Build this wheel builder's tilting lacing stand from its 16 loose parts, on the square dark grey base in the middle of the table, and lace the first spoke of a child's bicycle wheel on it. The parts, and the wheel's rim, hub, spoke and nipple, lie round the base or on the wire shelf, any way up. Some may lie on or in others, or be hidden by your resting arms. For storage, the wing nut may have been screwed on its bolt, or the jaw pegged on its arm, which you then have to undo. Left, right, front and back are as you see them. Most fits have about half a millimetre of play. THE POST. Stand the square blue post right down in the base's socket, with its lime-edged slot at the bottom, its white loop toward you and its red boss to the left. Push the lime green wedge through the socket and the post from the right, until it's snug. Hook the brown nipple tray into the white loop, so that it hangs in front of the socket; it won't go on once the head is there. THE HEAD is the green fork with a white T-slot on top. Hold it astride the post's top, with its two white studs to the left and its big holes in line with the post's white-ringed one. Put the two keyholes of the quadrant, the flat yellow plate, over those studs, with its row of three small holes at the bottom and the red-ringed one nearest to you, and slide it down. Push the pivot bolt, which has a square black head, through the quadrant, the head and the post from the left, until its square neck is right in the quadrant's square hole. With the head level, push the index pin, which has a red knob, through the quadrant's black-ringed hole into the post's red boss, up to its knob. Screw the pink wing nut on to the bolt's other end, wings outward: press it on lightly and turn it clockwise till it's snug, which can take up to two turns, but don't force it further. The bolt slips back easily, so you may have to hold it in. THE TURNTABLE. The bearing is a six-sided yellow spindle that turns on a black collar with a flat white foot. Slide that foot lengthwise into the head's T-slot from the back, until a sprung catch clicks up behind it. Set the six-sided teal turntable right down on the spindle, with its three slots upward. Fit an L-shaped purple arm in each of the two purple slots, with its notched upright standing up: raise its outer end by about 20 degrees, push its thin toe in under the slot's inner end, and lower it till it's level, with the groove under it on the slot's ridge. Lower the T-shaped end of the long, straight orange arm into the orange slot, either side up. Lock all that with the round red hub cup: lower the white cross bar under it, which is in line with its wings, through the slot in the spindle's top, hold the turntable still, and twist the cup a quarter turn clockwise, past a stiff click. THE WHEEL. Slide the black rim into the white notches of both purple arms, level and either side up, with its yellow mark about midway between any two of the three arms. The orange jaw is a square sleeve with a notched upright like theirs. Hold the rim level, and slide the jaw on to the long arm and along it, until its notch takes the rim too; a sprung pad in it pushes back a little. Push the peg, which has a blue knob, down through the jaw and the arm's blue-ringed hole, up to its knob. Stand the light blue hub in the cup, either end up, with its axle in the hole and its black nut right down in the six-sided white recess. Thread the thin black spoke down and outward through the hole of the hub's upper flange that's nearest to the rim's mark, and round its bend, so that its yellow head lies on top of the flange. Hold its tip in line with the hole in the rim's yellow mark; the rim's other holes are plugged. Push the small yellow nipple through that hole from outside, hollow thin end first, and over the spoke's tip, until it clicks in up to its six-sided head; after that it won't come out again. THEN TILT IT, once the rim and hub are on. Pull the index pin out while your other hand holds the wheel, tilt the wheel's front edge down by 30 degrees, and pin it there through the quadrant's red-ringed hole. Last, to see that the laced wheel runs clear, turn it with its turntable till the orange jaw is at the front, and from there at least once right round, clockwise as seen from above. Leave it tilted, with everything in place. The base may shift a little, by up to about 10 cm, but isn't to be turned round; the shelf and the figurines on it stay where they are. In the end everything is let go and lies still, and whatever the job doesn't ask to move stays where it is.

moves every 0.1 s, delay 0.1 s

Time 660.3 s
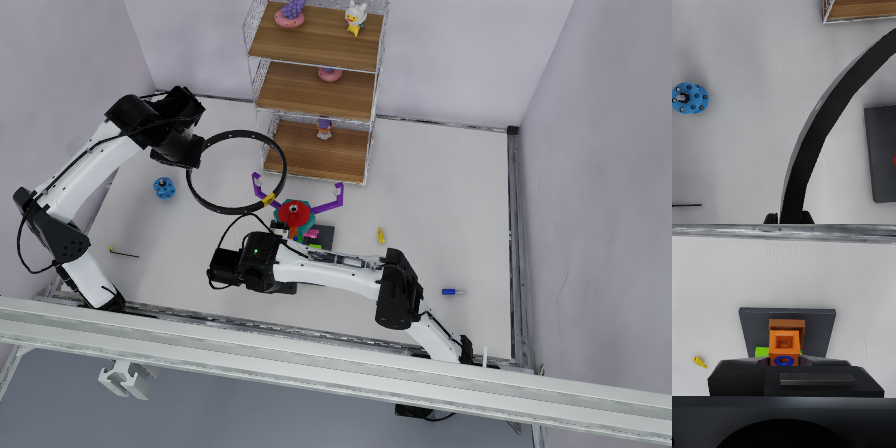C557 R471757384509588546401504512022 L423728440506590544598504479009

L535490508513492494492
L535491507513492493492
L534489505513491493492
L536489502513492493492
